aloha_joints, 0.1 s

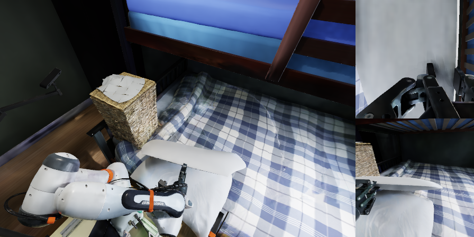R joints -34 -39 -48 -169 62 113 -45, 291 -200 399, 93 35 -14, 14 3 99, 26. Camera -107 -417 1258, 58 38 -72, 56 -83 0
[-0.594, -0.673, -0.844, -2.954, 1.076, 1.981, -0.787, 0.29]

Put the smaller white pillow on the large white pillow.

[-0.590, -0.577, -0.974, -2.949, 1.000, 1.919, -0.909, 0.00]
